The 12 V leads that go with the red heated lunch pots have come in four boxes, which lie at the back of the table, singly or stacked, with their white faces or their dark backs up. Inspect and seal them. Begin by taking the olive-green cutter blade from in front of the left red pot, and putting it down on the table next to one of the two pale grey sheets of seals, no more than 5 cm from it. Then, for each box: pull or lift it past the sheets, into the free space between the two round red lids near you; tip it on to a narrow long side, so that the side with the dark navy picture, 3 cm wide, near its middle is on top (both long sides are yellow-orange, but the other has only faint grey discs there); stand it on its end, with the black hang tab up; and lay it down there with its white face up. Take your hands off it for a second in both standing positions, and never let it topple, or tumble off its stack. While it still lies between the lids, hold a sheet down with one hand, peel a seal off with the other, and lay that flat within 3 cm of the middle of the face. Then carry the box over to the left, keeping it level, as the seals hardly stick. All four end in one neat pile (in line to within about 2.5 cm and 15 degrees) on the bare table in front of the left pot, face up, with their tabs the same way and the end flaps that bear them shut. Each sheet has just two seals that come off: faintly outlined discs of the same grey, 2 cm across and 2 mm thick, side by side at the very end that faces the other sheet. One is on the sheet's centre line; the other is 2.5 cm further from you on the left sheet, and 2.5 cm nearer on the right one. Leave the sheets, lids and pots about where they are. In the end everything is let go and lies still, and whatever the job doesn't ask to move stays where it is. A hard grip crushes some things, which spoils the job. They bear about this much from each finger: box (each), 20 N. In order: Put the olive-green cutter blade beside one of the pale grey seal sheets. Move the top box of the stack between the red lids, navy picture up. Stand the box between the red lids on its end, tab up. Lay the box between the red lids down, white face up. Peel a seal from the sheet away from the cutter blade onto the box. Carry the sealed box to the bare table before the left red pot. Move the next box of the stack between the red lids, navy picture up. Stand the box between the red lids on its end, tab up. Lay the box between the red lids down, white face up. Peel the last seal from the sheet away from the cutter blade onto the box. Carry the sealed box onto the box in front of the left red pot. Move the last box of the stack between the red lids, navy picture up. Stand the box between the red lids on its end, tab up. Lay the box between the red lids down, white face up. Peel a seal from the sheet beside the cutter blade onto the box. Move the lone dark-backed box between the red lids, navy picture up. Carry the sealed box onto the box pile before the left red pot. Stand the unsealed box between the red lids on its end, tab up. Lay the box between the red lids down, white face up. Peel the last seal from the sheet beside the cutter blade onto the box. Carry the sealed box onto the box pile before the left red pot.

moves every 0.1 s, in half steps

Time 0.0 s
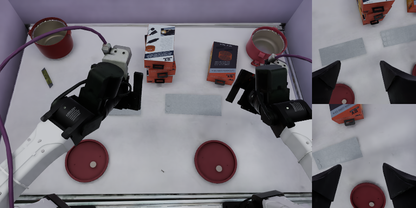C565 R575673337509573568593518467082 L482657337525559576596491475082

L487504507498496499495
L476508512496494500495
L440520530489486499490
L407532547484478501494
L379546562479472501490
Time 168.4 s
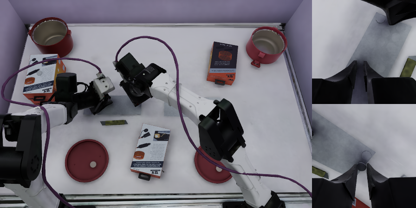C565 R488708351475592530580502559018 L465708353573551545550506413016

R495456493 L500524464482502495500
R491462495 L500524464480502495500
R490462497502498505500 L501524462481504493500
R487462500503498508500 L501524462481504493500
R486462502503498508500 L501524462480504495500
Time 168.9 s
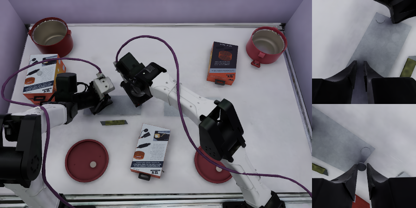C565 R489707350477593529580502560018 L465708353573551545550506413016

R486462502503498508500 L500524464480502495500
R487464503504500506500 L501524462480502495500
R490472502504500506500 L500524464482502495500
R496482498 L501524462480504495500
R499486497 L501524462480504495500
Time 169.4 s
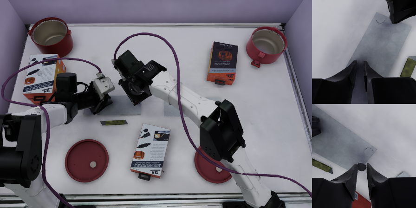C565 R487704350474592529580503560018 L465708353573551545550506413016

R500488500 L501524462481504493500
R502490501 L500524464482504495500
R503494499 L500524464482502495500
L500524464480502495500
R503506499 L501524462480502495500
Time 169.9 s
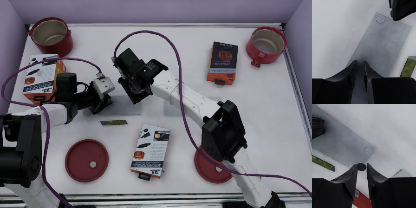C565 R487701350472591531580504560018 L465708353573551545550506413016

R504510497 L501524462481504493500
R504512497 L501524462481504493500
R503512499 L501524462480504495500
R502508501 L500524464480502495500
R499504502 L500526464480502495500
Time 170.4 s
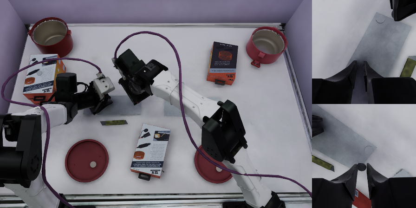C565 R487702350473592530580504560018 L465708353573551545550506413016

R499504502 L500524464480502495500
R499504502 L500524464480502495500
R499504502 L501524462480504495500
R499504502 L501524462480504495500
L501524462480504495500
L500524464482502495500
R503488499 L502520470482502495500
R507472495 L505514476482502495500
R514450478501498498500 L510506485481504493500
R520428461501494498500 L515494496481504493500
R529412425501486498500 L515480501483504494500
R534408394503480499500 L517470502486504493500
R536426366503472499500 L515452501490504493500
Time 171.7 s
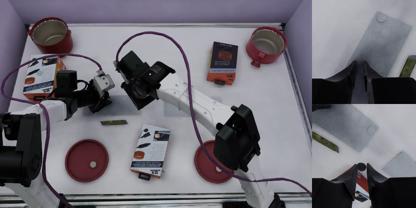C565 R492692338473592528577504563018 L464709353571555543551501414016

R534446358504468500500 L515434501494504490500
R529478362506466501500 L518428487496500489505
R526502368506466501500 L518424473501496489505
R520518394506470501500 L520420438502486492509
R513524417506474501500 L520428398499478493506
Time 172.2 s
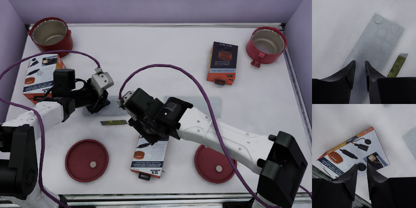C565 R500689309470593523564502577018 L463702348567559546556500417023

R501516458507482504500 L518438368495468493509
R496508482505488503500 L514434366496462494506
R493500501505492503500 L509436368496456496509
R493496505505494503500 L506444364491454495506
R496498503504494502500 L501456357485452495509
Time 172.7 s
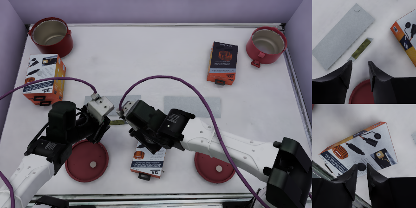C565 R500691305468592522561502579018 L465690322554558561573505432036

R499498502504494502500 L494470352479448496506
R500498500503494499500 L489484362477450497500
L483496375473452500500
L474512413475458501500
L473512446479466501500
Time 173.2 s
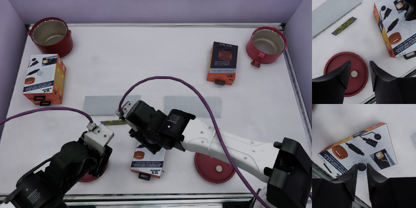C565 R500691305467592523559501581018 L466685298541562567584502446040

L480500478487474498500
L489488495495482493500
L503480499498490490500
L512476499499498488500
L516476499500500487500
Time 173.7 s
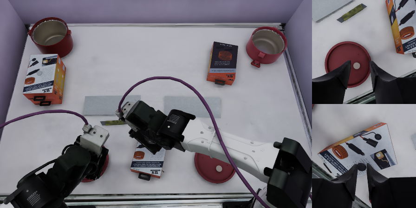C565 R500691305467592523558501581018 L461688297531566568590504456040

L519474498500502487500
L518474500502502487500
L516478499501504489500
L514486498499504493500
L511496496
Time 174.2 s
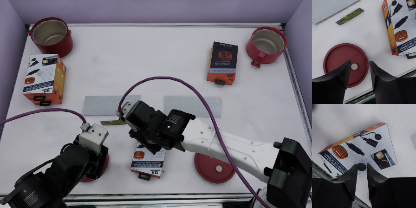C565 R500691305467592523558501581018 L463685297534565569590500456040

L505498498
hold
hold
hold
hold
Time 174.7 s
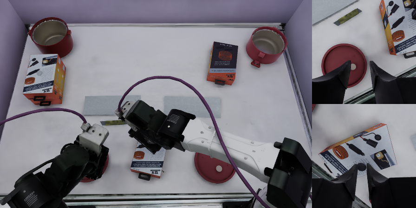C565 R500690305467592523558501581018 L464685296535565568589498455040

hold
R497510496
R494518495
R490530493
R488544492
R493552496
R499560497
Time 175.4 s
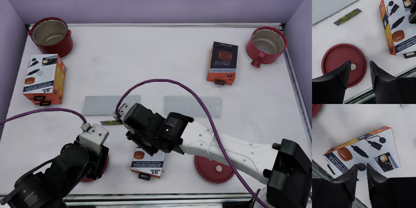C565 R497691304465591523557501582018 L464685296535565568589498455040

R505556498497504496500
R504550500497504496500
R507546499496504494509
R507542499496504494500
R508542497496504494514
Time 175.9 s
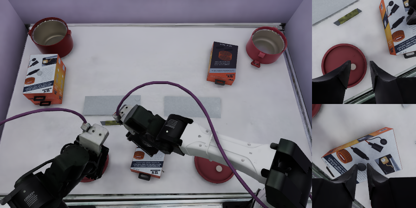C565 R497693304464590524557501582019 L464685296535565568589498455040

R508542497496504494512
R510538498496504494508 L504500493
R507524499498502495500 L509502487502498501500
R501496503 L523504467502492501509
R501480503 L532510454500482500509
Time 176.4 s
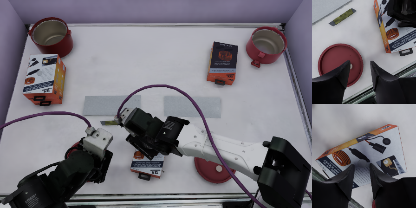C565 R498698303467592522558501581029 L468685293538564567587499451045

R505454507502504501500 L540516447500472500511
R510430512502506501500 L541520454500460500505
R537422539505520507508 L543526468504452502508
R560422564508532515508 L547526479505448498505
R600434591512550522511 L556526490510450494508
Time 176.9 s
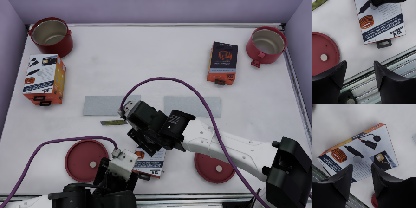C565 R502692308466591525565503576038 L481691280529568567591503458057

R628446610514562525506 L564526497512452490505
R632460616515566528509 L566524507511458488500
R623464620519566530505 L569526510511464488500
R617468624520566530508 L551518515510472489500
R612468624521564533505 L535508515512480490500
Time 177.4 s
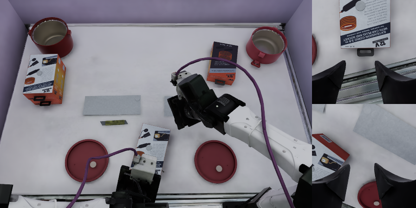C565 R529689329471585545591509541050 L494698279516568572597502477061

R614468625521564533509 L515498514511486492500
R612468624523564534506 L503494513512492495500
R610470623525562535509 L496494512510494498500
R609474622525562535505 L492496512511496501500
R601482616522558531500 L490496511510496503500
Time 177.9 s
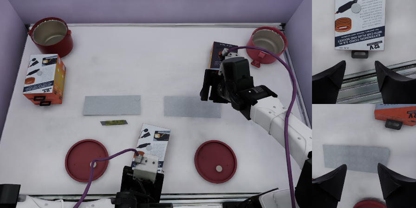C565 R555688352484575564598522499061 L496698279516566573598498480061

R594492610519554530500 L490496511510496503500
R565510589515538523500 L489498508507496504500
R544512578515526519500 L490500506504498504500
R516506562516512513500 L489502504
R504502549516504508500 L490502502
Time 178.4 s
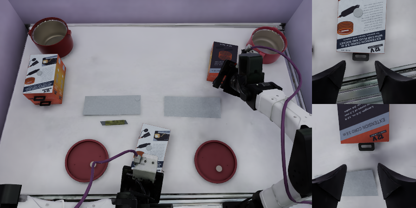C565 R567696364493572569592531477061 L496697280515564576598499481061

R500490536514500507500 L493502501
R500482527513500505500 L494504499
R500480518509498505500 L496502500
R501484512507498504500
R502486510505498503500
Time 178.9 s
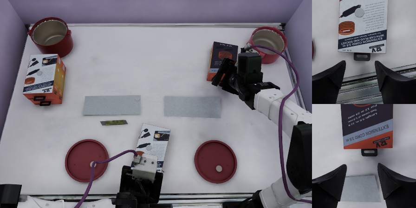C565 R567696366492570571592533478061 L496697281515564576598500481061

R502486510505498503500
R503488508
R501490507
R500490504
R498492504
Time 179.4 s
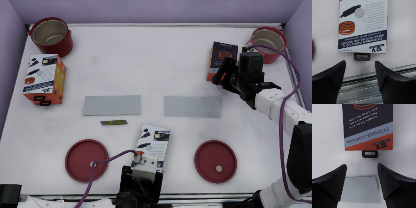C565 R567695367491569572591535479061 L496697281515564576598500481061

R501492503
R501492503
R501494503
R501494503
R501494503
R501494503
R501494503
R501494503
R501494503
R501494503
R501494503
R501494503
R501494503
R499494502
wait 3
R501510503502500501500 L500516500501502498500
R503520508504500500500 L503528504501506498500
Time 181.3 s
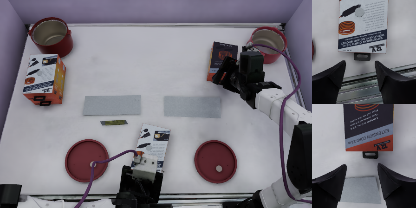C565 R567695368490568573592535480061 L495698280515564576598501481061

R506536514506500501500 L501542507502508496496
R508552515 L509542509503508495500
R509570509499500502500 L515536510502508492500
R504578496495498502500 L520522510502504492500
R501576489493498501494 L517522511502502492500
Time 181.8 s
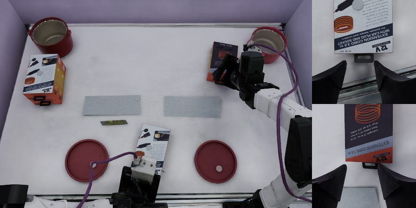C565 R568697372490563577591537482061 L495704281519563575597500475058

R501564489493498501494 L515522510
R500560491493498501493 L508526511
R501560489491498500500 L506522510
R502564487490498502500 L508522511
R503564486488498501500 L506522510
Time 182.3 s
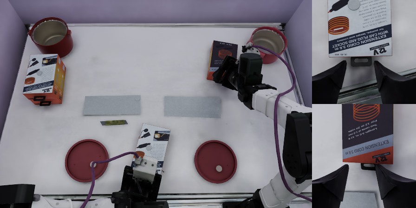C565 R568699374490561578591537483053 L496707282520562576597499475058

R503564486488498501500 L504522509
R502560483489500499500 L503518508
R500554482489500499500 L504512506
R498550481489500499500 L504510506
R501552480489500499500 L502510505
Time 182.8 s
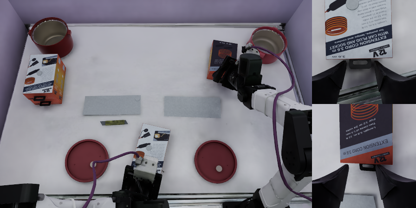C565 R569701375490561578591538483053 L496708283520562576597499475058

R502552479489500499500 L500510504
R502552479488500501500 L498510504
R500550478488500501500 L499506502500500500494
R500548478487500500500 L502500501500500500494
R501550476485500499494 L502500501500500500488
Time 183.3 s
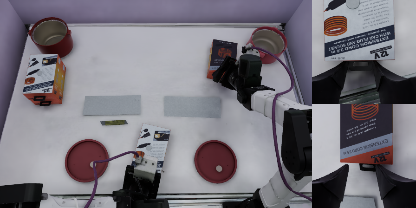C565 R569701376489559580591538484052 L496709283520562576597499475052

R502548474483500498494 L502500501500500500488
R502548474482500500488 L502500501500500500488
R502546474482500500488 L502498501500500500488
R500546473482500500488 L500498500500500500491
R496544473484498501492 L500498500500500500493
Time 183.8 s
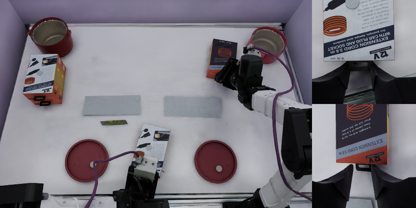C565 R570702376491559580591538482034 L496709283520562576597499475039

R494540472484498501500 L500498500500500500494
R493540474484498501500 L500498500500500500494
R491538473484496501500 L500498500500500500504
R491538473484496501500
R491538473484496501518
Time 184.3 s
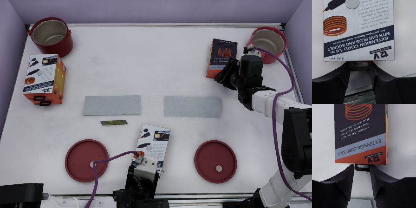C565 R570702376491559580591538483033 L496709283520562576597499475039

R491538473484496501518
R494540472484498501514
R502546470481502497500
R504544470481502497505
R504542470481502497500
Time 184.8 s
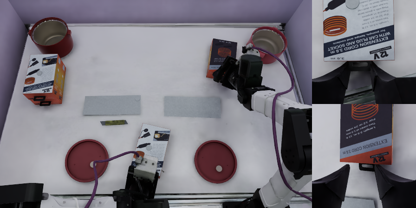C565 R568701376488558581591540485050 L496709283520562576597499475039

R503524463481502497510
R503508459481502497508
R505482451479504496509
R506458445479504496500
R506440454486504497500
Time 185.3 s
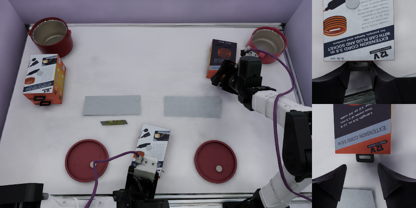C565 R568703370488567573591537482062 L496709283520562576597499475039

R502416474
R499424497512504499500
R497444510513504500500
R498456517516504499500
R496460516515504501500
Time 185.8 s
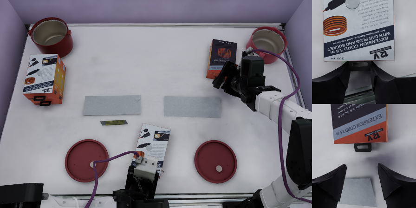C565 R569701366488570571591536480062 L496709283520562576597499475039

R495460518515504501500
R496456521515504501500
R495452522518504500500
R495452522518504500500
R495452522518504500500
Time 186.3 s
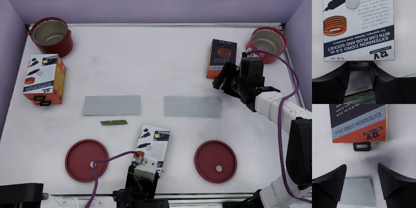C565 R569701366489570571592535480062 L496709283520562576597499475039

R496454521515502501500
R498458517514502503500
R500464513513502502500
R501472512508502502500
R501486507
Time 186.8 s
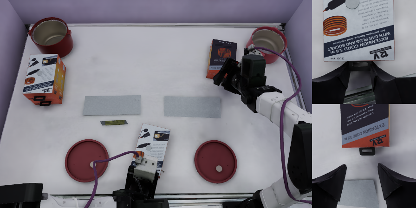C565 R568696368489565576591537481062 L496709283520562576597499475039

hold
hold
hold
R499510511499498502500
R497516519500496504500
R497528528499496506500
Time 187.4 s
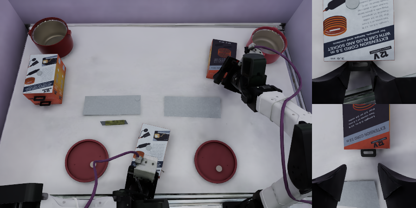C565 R568695369489564576591537482062 L496709283520562576597499475039

R498542535499494506500
R495540527497494505500
R498538521497496505494
R500532518500496504494
R501524516503496504495
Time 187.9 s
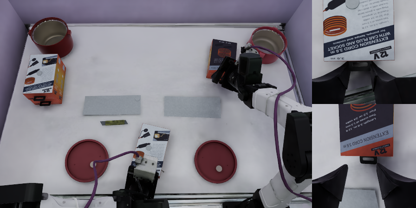C565 R567701373488564576591538482057 L496709283520562576597499475039

R502528514
R501530512
R502534510
R501540507
R503546504494496504500
